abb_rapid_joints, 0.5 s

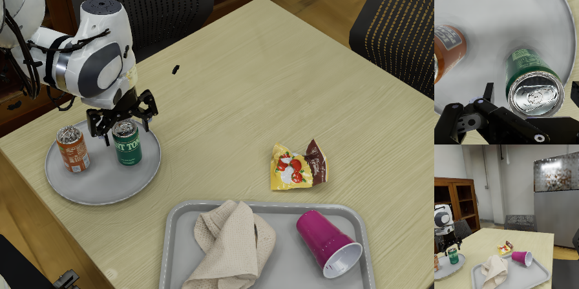R joints 42 33 -15 -120 16 150 126, 518 253 83, 0 -1 -100, 92 -38 0, 86. Camera 53 -414 977, 49 42 -76, 65 -76 0
MoveAbsJ [41.8,33.0,-14.9,-119.8,15.6,150.4,125.9], vmax, fine, tool0;
g_MoveTo 86.3;

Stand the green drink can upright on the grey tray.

MoveAbsJ [41.5,33.2,-14.6,-119.6,15.8,150.6,125.6], vmax, fine, tool0;
g_MoveTo 86.4;
